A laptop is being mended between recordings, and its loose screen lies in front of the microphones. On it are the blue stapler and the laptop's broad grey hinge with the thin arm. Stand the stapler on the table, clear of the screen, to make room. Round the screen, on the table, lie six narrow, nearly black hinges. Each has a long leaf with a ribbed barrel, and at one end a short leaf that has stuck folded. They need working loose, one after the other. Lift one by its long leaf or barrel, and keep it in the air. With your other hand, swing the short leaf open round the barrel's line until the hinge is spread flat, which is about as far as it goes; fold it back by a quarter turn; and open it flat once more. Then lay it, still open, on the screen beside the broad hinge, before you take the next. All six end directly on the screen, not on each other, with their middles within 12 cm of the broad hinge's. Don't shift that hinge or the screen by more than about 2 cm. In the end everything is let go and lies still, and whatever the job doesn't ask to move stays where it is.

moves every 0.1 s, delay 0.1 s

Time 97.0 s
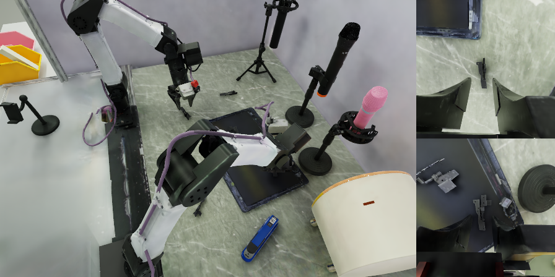C552 R554679362523579556597481487041 L477674424523586454411499455043

R496504497
R497504498
R497504498
R497504498
R498504498
R498504498
R498503498
R498503499
R498503498
R498503499
R498503499
R495504496498500503500 L504501500501500498492
R492504494496500504500 L507502501502500497492
R490497493496500505500 L508507502502500497494
R490490493495500506500 L509512502503500497500
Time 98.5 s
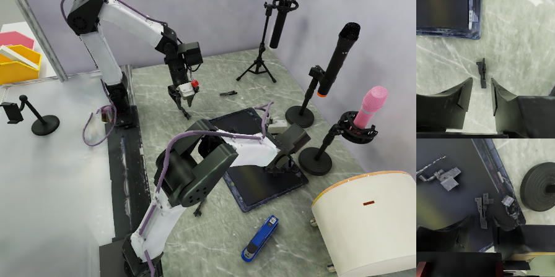C552 R552679361521581555598483487041 L478674424523586454411500454036

R494476496497500504500 L504518500503501499500
R501463501499500500500 L500521499503501501500
R512452508503501494500 L501517499
R524440516508501487500 L503512498
R532439522511500483500 L504509498502502498500
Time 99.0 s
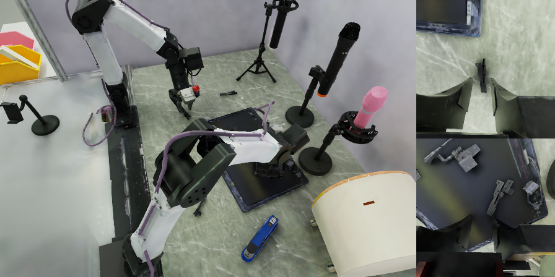C552 R544679355507589545599498488042 L477679425522587455412498453036

R535440524512500481500 L503508498502502498500
R534446524512500482500 L501509498
R533451523512500482500 L500509498502502500500
R532454523512500483500 L500507498
R532454523512500482500 L501505498
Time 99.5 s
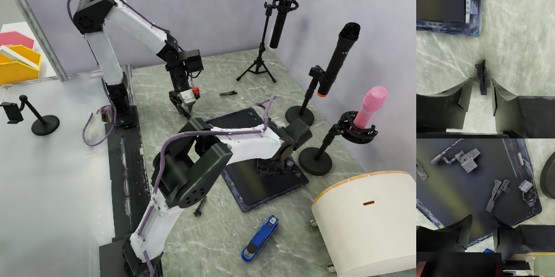C552 R544675355508589546599497488042 L477681425522587456412498453036

R532454523512500482500 L501504498
R533454523512500482500 L501504498
R532457522511500483500 L501504498
R527466520510500485500 L501504498
R519481514507500490500 L500504499501501500482
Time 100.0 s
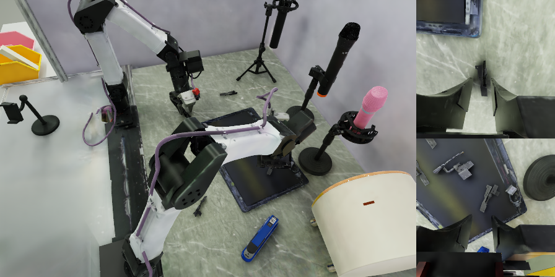C552 R550665359517584552598488488042 L478681424522587456411499454036

R511496509504500494500 L499504499501501501482
R507503505502500497500 L499503500501501500487
R504504504 L499503501
R501506501 L499503501
R499508500 L499504501
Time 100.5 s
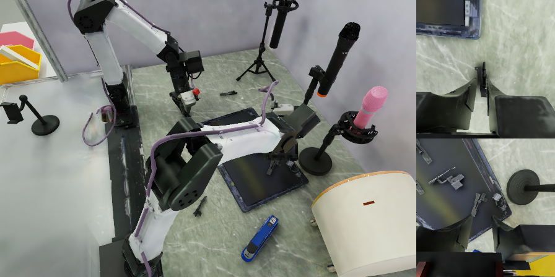C552 R553662361523580555597482487042 L478681424522587456411499454019

R498508498 L499503501501501500481
R497509498498500503500 L499503501501501500481
R497509497498500503500 L500503502501501500485
R497509498498500503500 L499503502501501500486
R497508498498500503500 L499503502501501500486
R496508498498500503500 L499503502
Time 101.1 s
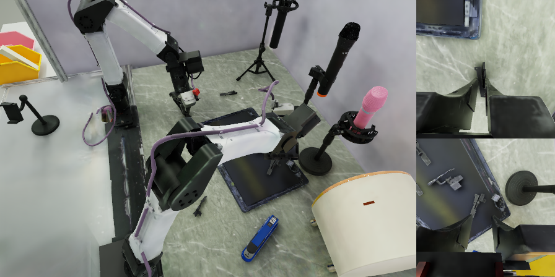C552 R554662361523580556597481487042 L478681424522587456411499454015

R497506498 L500503502
R497503498 L499503502
R498501499 L499503502
L499503502
L499503502
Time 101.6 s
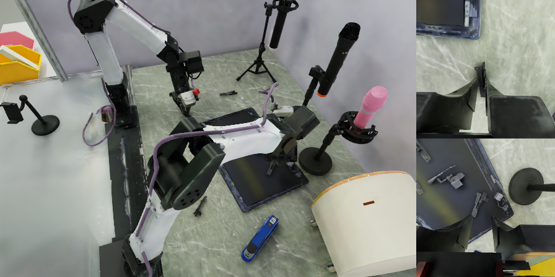C552 R553664361521581554598483487042 L478681424522587456411499454015

L499503502
L499503502
L500503502
L500503502
L499503502
L500503502
L499503502
R503494508506504500500 L489501500500501505490
R504489517511507500500 L479498499500501510490
R495482533522511504500 L479482499500501511490
R484475547531514508500 L480466499499501511490
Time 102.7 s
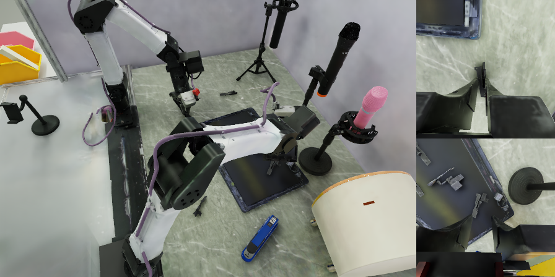C552 R553664362523580556597485482042 L477681424521587456411498454015

R458469559538513515480 L487450494496503507490
R440454568543512519481 L500437489493506498490
R425440567546508522485 L496440476484510501490
R419433562547506525500 L486448463475514508490
R413434549545502529500 L484453451466516517490
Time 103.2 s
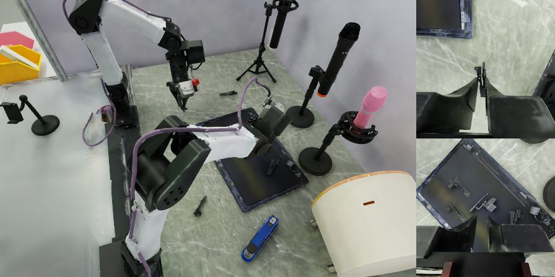C552 R534663378517563576592517465023 L475668422512587452410490458015

R409436539542499533500 L486453444460516522490
R408445527536496532500 L500454446460512521490
R408451518531493531500 L511453451461507518490
R422464512523492523500 L515460463469503513490
R435475509517492517500 L517467472476501509490
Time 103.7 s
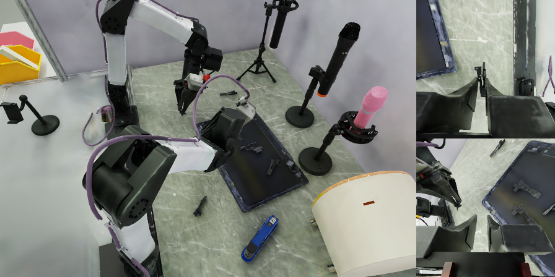C552 R495653388497535594572566478023 L478660406482561423412455485015

R458480509512494509500 L510471481483499505490
R473484508509495504500 L506474486488499503490
R486482507508497501500 L502475490491498502490
R492484505507497499500 L502477492493498501490
R494486503506498498500 L502479492493498500490
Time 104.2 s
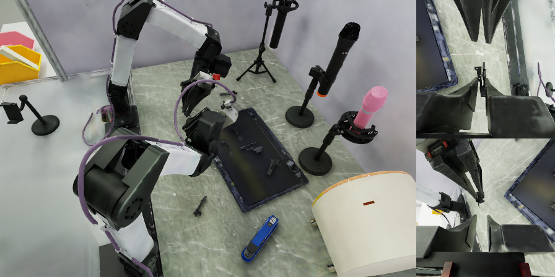C552 R485653390490530595566574483023 L480658403479553418414450490015

R494487503506497498500 L502479493493498500490
R494488503506497498500 L502480493493498500490
R494487503506497497500 L502480493494498500490
R494490502505498498500 L501482494495498501490
R495493500503498498500 L500487496496499501490
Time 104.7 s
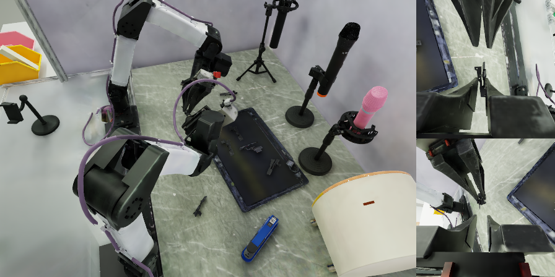C552 R485651391489527596566574486023 L481656402480551416414450491015

R497495499 L498491497
R500495499 L498495499
R500495499
R501497500
R501500500
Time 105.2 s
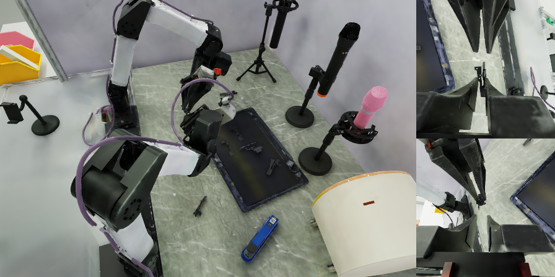C552 R484649391488525596567573489023 L481653401479547414415448492015

hold
R501502500
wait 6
R501501501
R501501503500500499500
R500499508501500498500
R498498513
R496499517501499498500
R496500519
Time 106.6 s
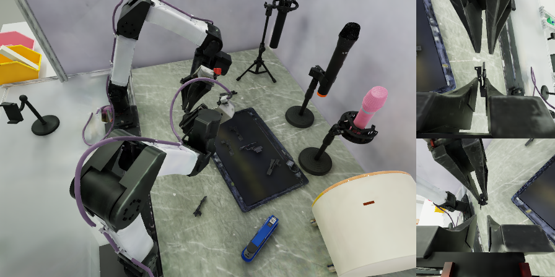C552 R482649391487525596568573491023 L481653401480547414415449492015

R500502515501499499500
R502503511
R504500509
R504498509
R504496508
